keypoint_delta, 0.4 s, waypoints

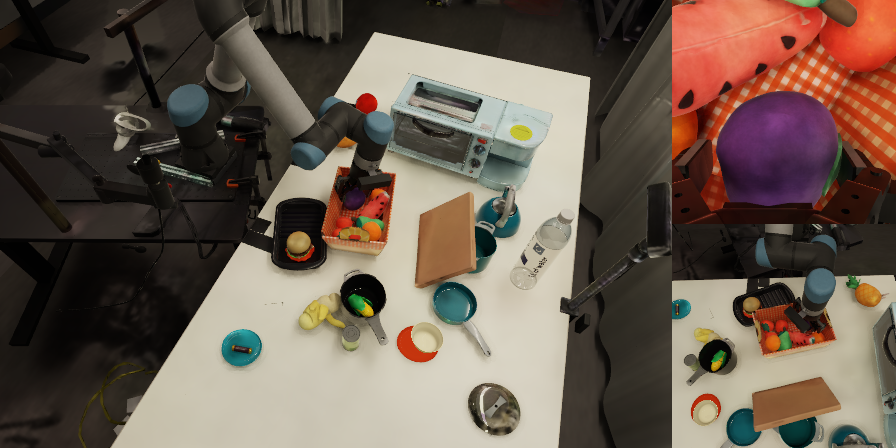R 55 1000 846, -18 98 4, -93 -16 -33, 73. Camera 1056, 0 80 59, 100 0 0

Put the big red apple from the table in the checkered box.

R516395522503501507502502486
